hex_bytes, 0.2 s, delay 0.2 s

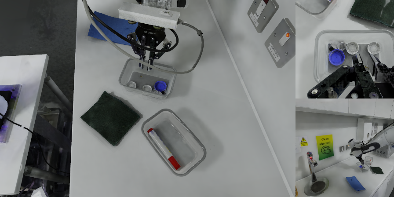R -6 466 351, -13 88 -46, -96 1 29, 17. Camera 555, 0 89 46, 100 0 0

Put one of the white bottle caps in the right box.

8028017FC800800800CA8
